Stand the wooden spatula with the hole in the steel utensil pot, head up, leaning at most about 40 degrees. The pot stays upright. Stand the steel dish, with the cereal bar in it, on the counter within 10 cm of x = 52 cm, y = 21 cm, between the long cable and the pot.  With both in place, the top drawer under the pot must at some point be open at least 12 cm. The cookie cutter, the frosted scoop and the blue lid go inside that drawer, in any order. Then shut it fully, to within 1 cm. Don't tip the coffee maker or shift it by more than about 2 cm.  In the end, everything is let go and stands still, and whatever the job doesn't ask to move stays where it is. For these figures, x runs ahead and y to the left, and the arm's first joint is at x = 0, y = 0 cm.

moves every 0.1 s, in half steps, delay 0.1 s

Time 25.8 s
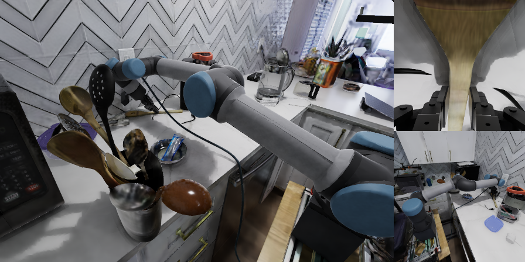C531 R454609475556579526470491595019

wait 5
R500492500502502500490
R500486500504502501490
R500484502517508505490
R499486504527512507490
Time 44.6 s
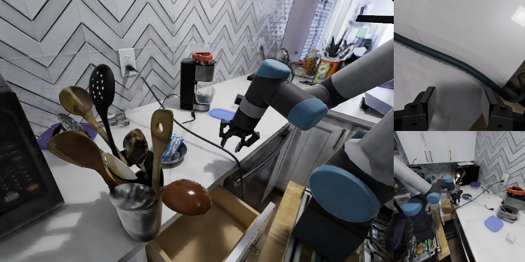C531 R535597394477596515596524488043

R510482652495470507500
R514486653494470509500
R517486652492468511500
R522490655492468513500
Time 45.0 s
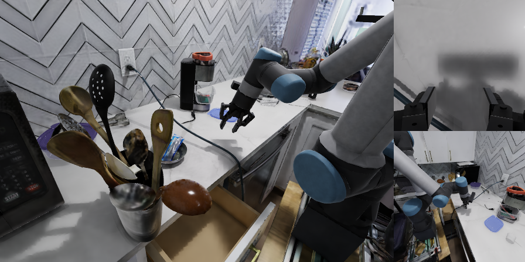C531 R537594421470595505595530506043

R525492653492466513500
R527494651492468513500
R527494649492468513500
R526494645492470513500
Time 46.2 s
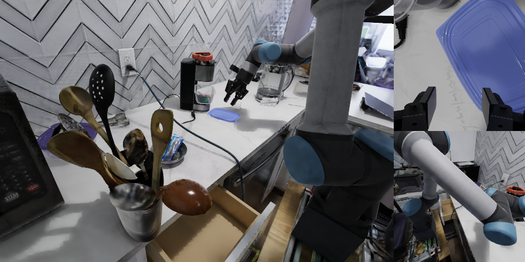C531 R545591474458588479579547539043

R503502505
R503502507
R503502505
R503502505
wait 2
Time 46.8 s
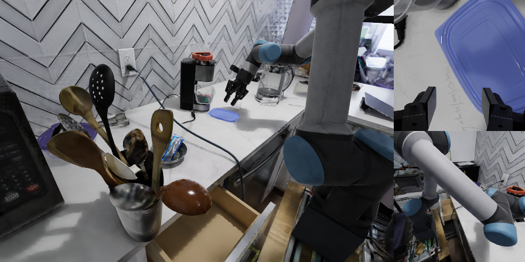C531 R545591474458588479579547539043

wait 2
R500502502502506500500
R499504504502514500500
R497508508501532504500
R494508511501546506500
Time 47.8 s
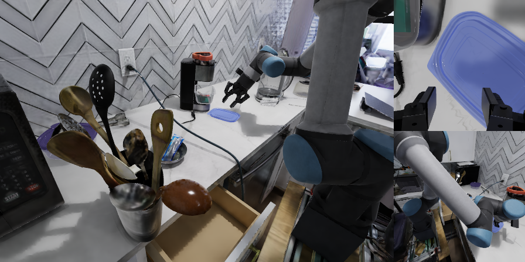C531 R544595478448585506585552497043

R491512515504578511500
R491512515504578511500
R490514512504578511500
R490518510504578511500
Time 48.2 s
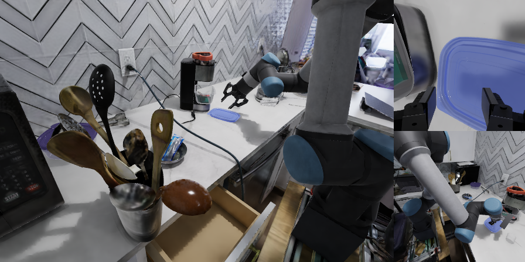C531 R543597482453581534570558459043

R490520510502576511500
R492520511502576511500
R493518507502564509500
R493518503503552507500
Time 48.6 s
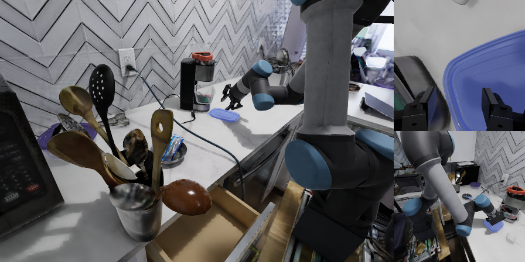C531 R542600485470577556540563434043

R499522492499532504500
R503528484499518504500
R506528479500506502500
R506526479
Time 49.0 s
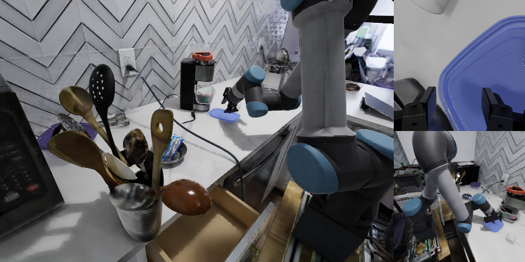C531 R542604484476576560527565429043

R506516479498496500500
R508508479498494500500
R515504464498486500500
R521500453500480500500
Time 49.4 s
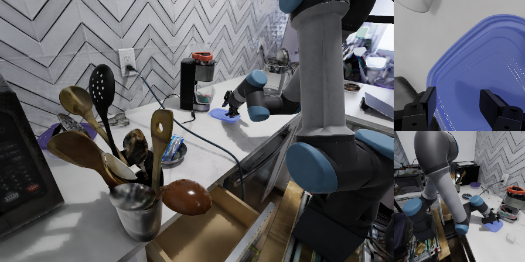C531 R544606480474577559530564430043

R530500434500472500500
R534498425500466500500
R538498415500464500500
R538496417500462500500
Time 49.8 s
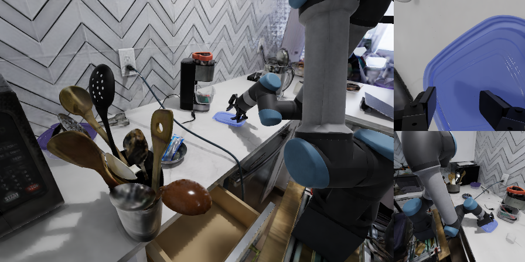C531 R550606468463577553544564437043

R538498415500462500500
R540496418500462500500
R538498415500462500500
R540498416500462500500
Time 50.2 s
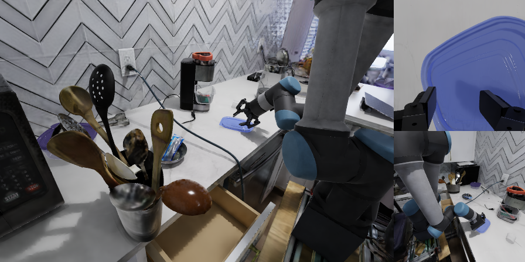C531 R557606453452577542557564449043

R538498415500462500500
R540498416502462500500
R538498417502462500500
R538498417502464500500
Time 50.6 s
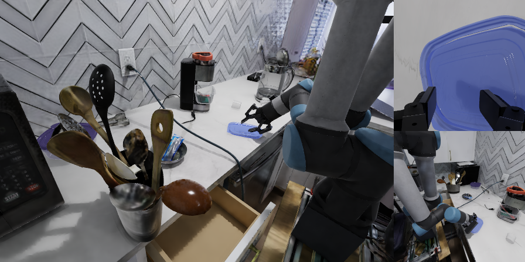C531 R564606438443576529568565465043

R532496429500468500500
R528498438500474500500
R518500457500482500500
R514500470500488498500
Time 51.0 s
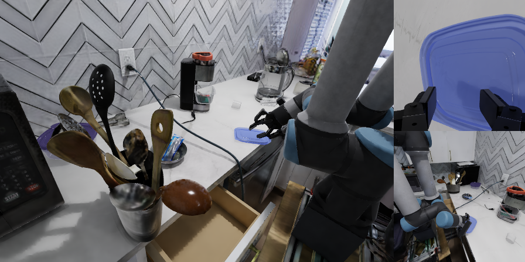C531 R570606427438576519573565477043

R505500485
R501500492
R498490498
R498478498
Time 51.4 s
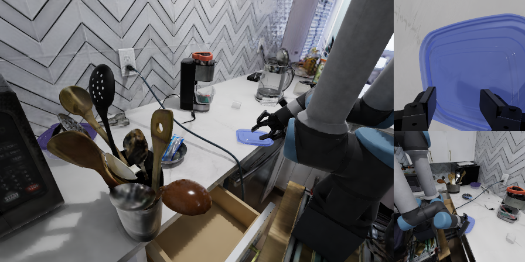C531 R570606425438577517574564479043

R509468498502500502500
R517466495501500506500
R546480494504498513506
R565492492507498520506
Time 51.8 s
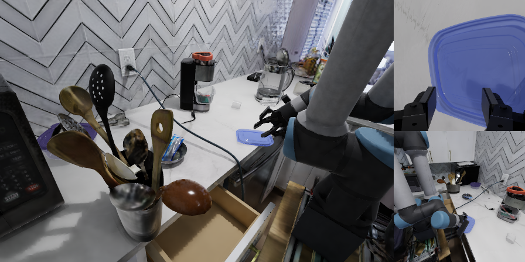C531 R573600424435574517571567479043

R587504490509498526506
R594504489509498528500
R594504489509498528500
R587504490507498526500
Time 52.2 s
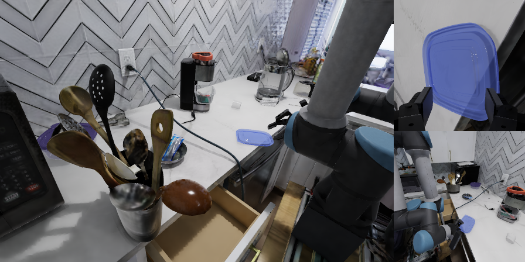C531 R590601422423561520559579484049

R563502491505498517500
R542502495504498511500
R517500497
R506500499
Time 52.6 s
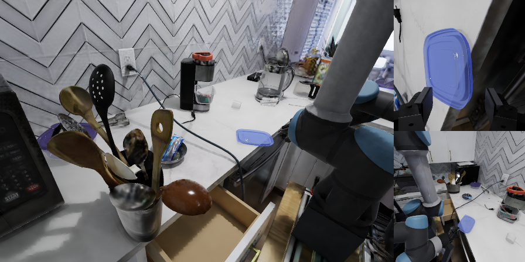C531 R599602421418553521551585487049

hold
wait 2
R494506499501498504500
R490510498502498509500
R476524498505496519500
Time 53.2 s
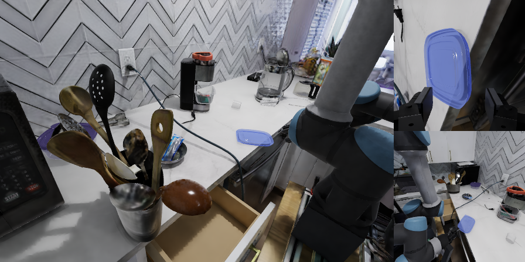C531 R598603421416551520549586488049

R468532496505494525500
R458536498504492523500
R459530501503494517500
R460524505503498507500
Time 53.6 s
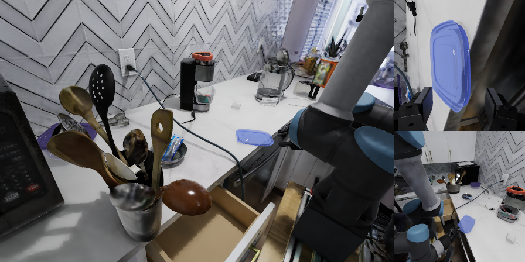C531 R592608421410539518538592492049

R464520506
R469514504
R471510503
R482506501498498502460
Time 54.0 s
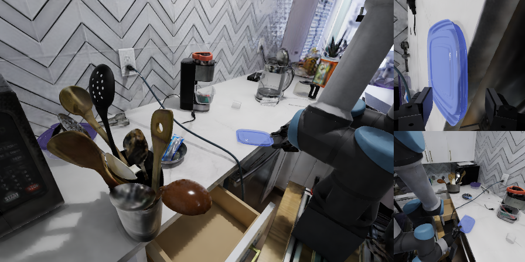C531 R587611422409538519537593493049

R488502498498498502460
R496500497500500502460
R496500497500500500466
R496500497500500500481
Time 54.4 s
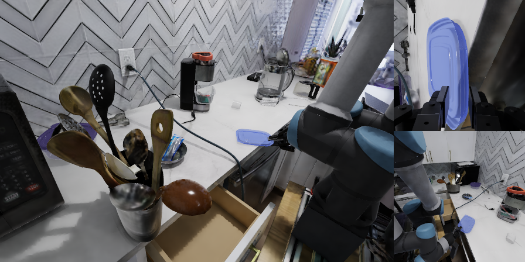C531 R586611422409537519537593493013

R496500497500500500487
R498500500500500500487
R500500500500500500487
hold
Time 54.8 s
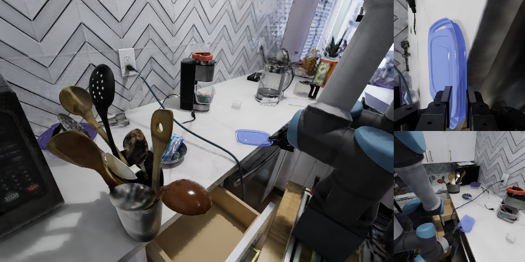C531 R585611422409537518537593492013

hold
hold
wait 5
R500490500
R498478500
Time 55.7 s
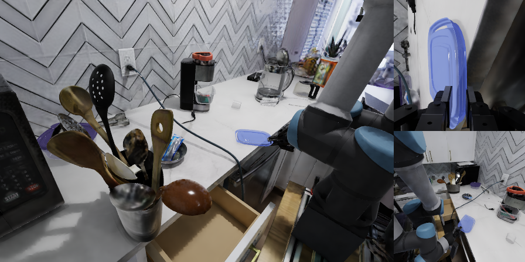C531 R585611422409537518537593493013

R498454502
R497438504
R499426506
R497424506500500500489
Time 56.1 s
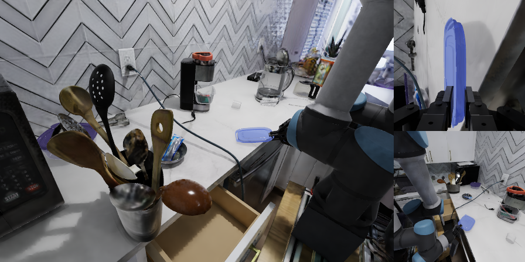C531 R585601422409537518536593492009

R487424504497500493491
R475426502492502488491
R452434497484504475491
R436440492478506465491
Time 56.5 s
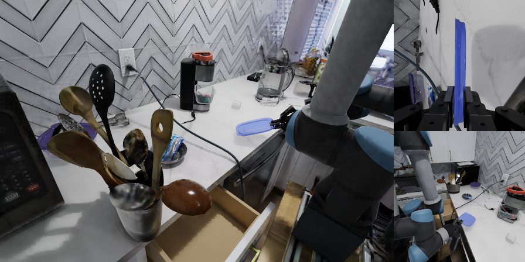C531 R582590422411542517541591489009

R423444490473506458491
R419444487471508458491
R417444485470508456491
R418442483472508456491
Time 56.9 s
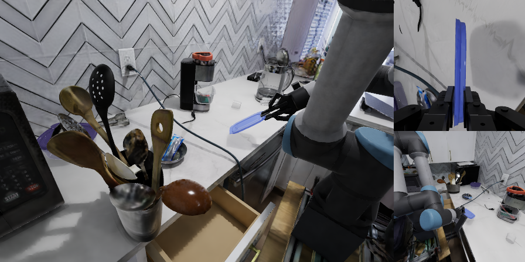C531 R567579419428569510564571470009

R419444477474512454491
R420446471476514455491
R424450460482518452491
R427454454486518453491
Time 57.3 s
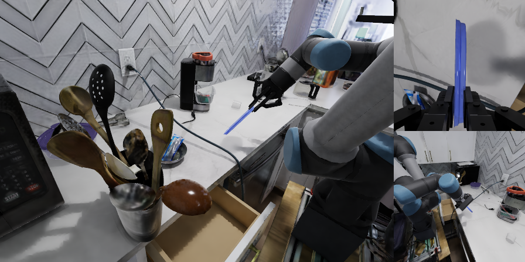C531 R552569414452588503578543454008

R433462443493524452491
R437466435497526453491
R447472425502528454491
R452478420508528455491
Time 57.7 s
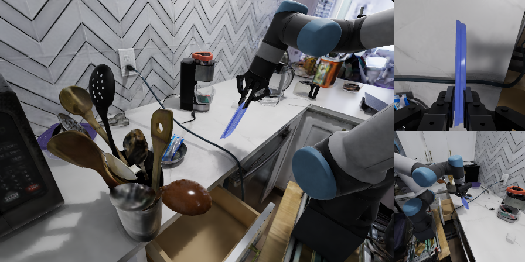C531 R541563403482598505578518441008

R461490405512532459491
R465498392513536464491
R481518381512538478491
R492530379514536490491
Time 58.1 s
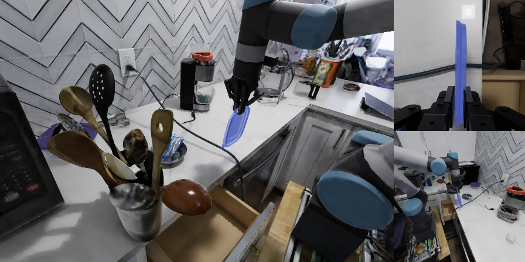C531 R535563384507599514566506425008

R515554375514534513491
R529566375515532529491
R541576386515528539492
R541572398513524541492
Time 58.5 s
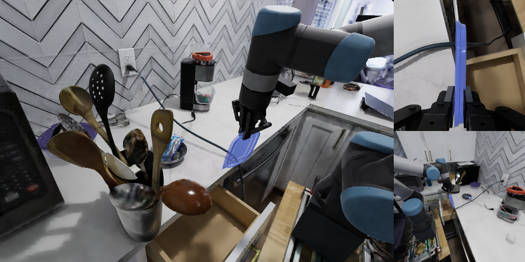C531 R540574362498597523547521414008

R535560419510518536492
R528548434509514530492
R518532457507508520492
R514522470504506511492
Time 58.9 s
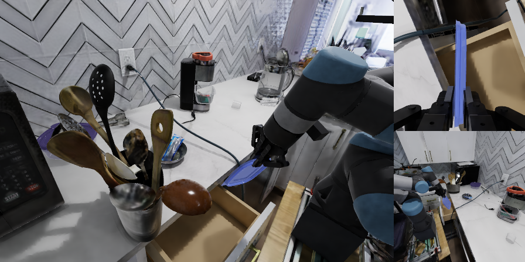C531 R545584350481594530532535412008

R507510485
R503504492
hold
hold
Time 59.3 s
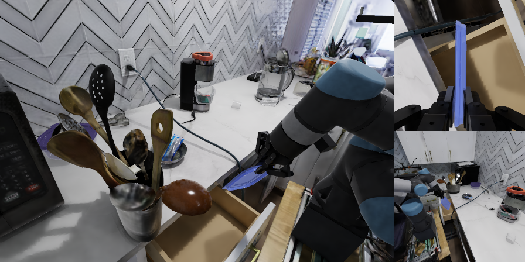C531 R546585348480593531531536412008

hold
R495510495
R491518492500502500492
R480542486502506498492
R473558483502510498492
R464576477503510496492
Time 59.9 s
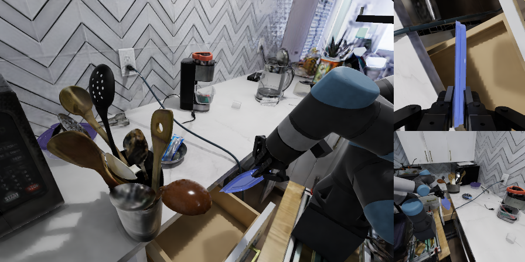C531 R543591346481593532528537411008

R462578477503512496492
R460584474503512494492
R458586476505514497492
R453588479509514498492
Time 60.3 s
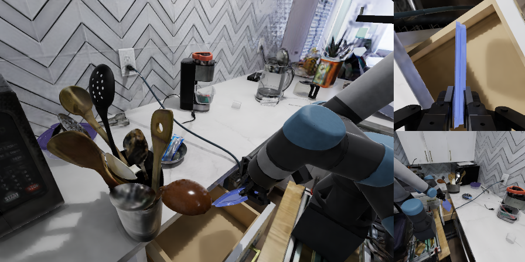C531 R536606342486592535522538410008

R452590483514516499492
R450590493523518498492
R453588500531518500492
R455584512538518501492
